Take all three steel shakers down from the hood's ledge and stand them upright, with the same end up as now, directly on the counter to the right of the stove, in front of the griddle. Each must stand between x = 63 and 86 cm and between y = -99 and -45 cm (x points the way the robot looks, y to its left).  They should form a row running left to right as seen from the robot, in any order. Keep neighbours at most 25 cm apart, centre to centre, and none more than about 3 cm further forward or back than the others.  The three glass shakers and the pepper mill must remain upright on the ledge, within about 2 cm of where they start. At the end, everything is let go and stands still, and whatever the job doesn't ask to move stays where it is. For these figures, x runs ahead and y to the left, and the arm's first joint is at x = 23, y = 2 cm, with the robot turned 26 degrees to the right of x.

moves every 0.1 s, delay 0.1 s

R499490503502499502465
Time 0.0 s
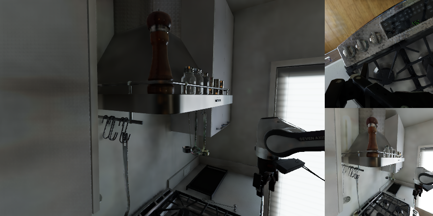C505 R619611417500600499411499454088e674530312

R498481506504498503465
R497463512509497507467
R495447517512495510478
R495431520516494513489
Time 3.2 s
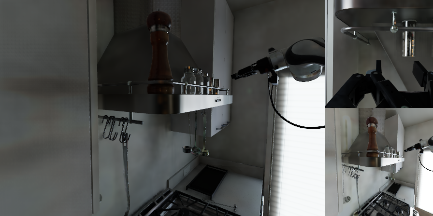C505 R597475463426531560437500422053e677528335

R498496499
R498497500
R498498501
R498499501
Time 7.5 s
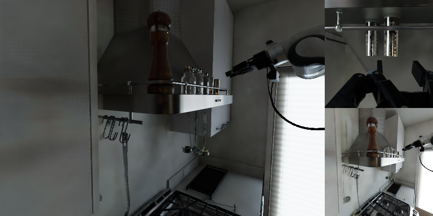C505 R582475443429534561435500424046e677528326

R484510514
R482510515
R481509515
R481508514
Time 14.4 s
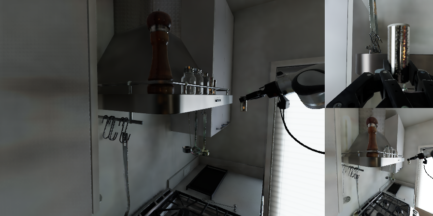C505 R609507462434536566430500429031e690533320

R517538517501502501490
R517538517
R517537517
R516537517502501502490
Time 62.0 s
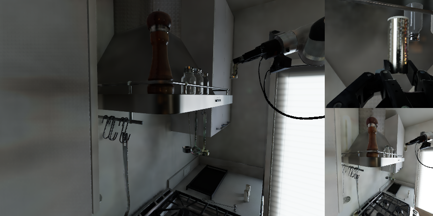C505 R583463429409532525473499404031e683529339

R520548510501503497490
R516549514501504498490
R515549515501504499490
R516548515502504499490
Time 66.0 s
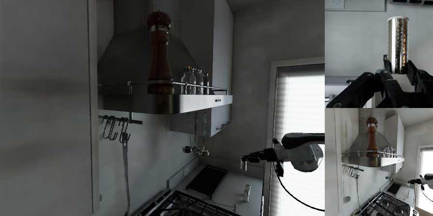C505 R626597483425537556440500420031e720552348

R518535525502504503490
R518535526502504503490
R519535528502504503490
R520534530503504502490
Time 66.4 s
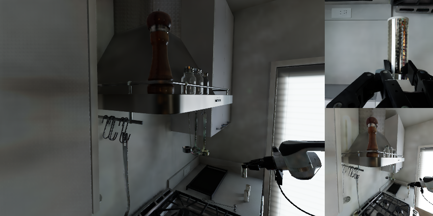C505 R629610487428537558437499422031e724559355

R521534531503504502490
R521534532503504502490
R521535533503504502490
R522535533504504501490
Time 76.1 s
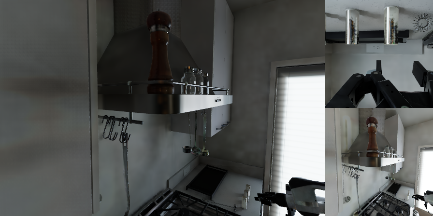C505 R660669500437534570426500433052e738605363

hold
hold
hold
hold
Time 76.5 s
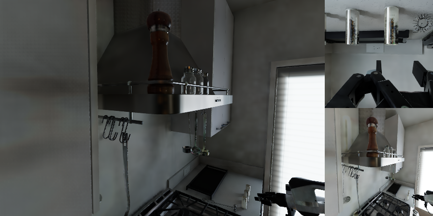C505 R660669500437534570426500433052e738605363

done
